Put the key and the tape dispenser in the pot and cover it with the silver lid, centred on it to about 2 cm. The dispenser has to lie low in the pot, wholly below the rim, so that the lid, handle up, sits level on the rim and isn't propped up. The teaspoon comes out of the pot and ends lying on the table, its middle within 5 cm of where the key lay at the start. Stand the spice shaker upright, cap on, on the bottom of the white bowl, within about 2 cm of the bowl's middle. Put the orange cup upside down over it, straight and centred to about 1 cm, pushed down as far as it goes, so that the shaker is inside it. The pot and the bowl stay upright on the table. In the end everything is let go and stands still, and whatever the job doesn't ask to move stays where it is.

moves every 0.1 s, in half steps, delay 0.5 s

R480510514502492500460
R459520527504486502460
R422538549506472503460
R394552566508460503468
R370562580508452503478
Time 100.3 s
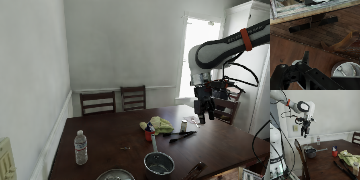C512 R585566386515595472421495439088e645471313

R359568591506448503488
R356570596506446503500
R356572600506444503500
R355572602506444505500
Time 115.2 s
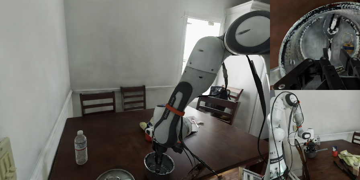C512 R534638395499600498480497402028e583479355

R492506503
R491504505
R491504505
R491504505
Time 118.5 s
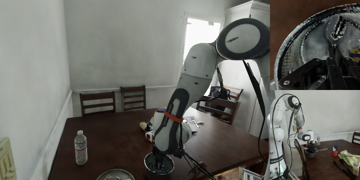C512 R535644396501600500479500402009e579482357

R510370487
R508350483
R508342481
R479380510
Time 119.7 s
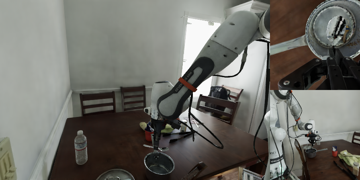C512 R530610403499600500478500403009e601470348

R342598633496494502490
R361638611496494502490
R379670589494494501490
R411670554494494501490
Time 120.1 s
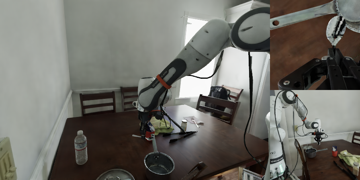C512 R514609424500600502477502403009e586478356

R437656527494496503490
R453622509493496505490
R460592501495496507490
R464568500497496510490
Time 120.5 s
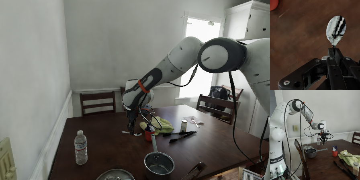C512 R497617443501600503477503403009e571493367

R466558496497496510490
R473554493497496510490
R475554489497496510490
R477550491497496510491
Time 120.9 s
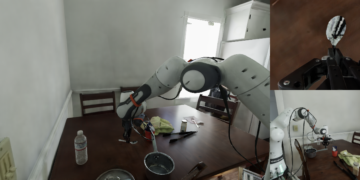C512 R493635448504600501477502403009e563509374

R475546491497496510490
R475542491497496510491
R475540491497496510490
R475540491499496510490
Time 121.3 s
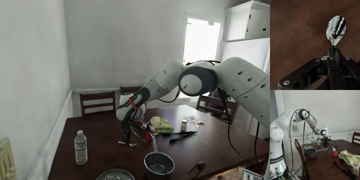C512 R492639448504600501477502403009e562512375

R475540493499496510490
R481536494499496506490
R488526497
R492512501
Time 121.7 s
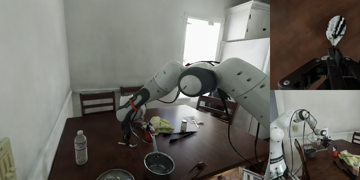C512 R492640448504600501477502403009e562513375

R494500503
R498494504
R500496500
hold
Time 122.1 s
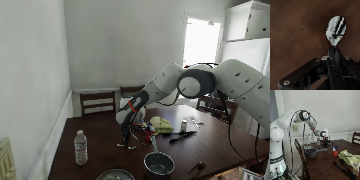C512 R490644447501600500479501402009e561514376

R502500496
R502500496
R504500496
R504500496
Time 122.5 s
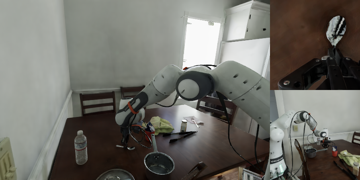C512 R489645447500600501479501402009e561516376

R504500496
R504500496
R504498496
R504498496
R504498496
R504498496
R504498496
R504498498
R502498498
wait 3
R502498500500500500540
R502498500500500500540
R507474495500502500540
R511448491500502500540
R517400494501504506540
R523360497503506510540
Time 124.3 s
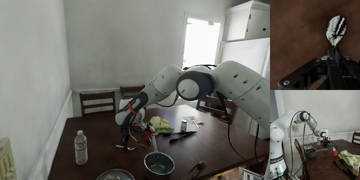C512 R489645447500600500479500402010e561516376

R546338505504510519538
R569330512505512525528
R604348522507516529519
R625370530508516533509
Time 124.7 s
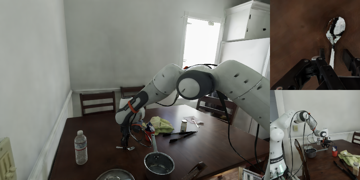C512 R489643447500600500479500402043e562514376

R643400536510516535500
R650422541512516538500
R654440544514514536500
R654450548516514536500
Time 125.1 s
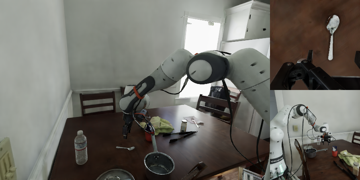C512 R492621450492600503475501403081e570499373

R650456547518514532500
R645458549519514530500
R616472545517512524500
R583486546516510520500
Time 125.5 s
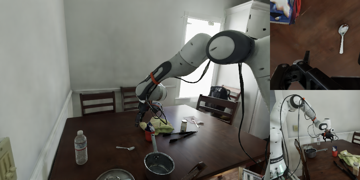C512 R512606458476597508466499406086e585484371

R536506536513506512500
R503522530509504505500
R490522519508502501500
R492520513508502499500
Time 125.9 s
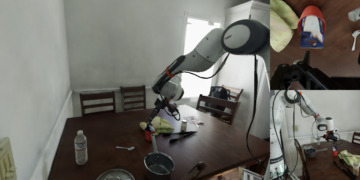C512 R534601466461591515459497409086e598478370

R498512518508504499500
R504506521508504499500
R506504521506504499500
R506504521506504499500
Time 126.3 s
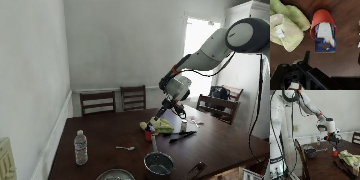C512 R541601469455587518457497410086e602477371

R506504521506504499500
R506504521506504499500
R504504519506502499500
R502504514
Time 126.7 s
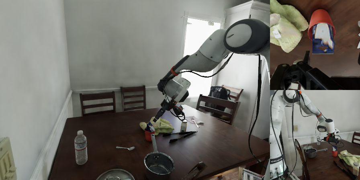C512 R539603469455587519457497410086e601477371

R499502510
R497500508
R495498506
R495496506
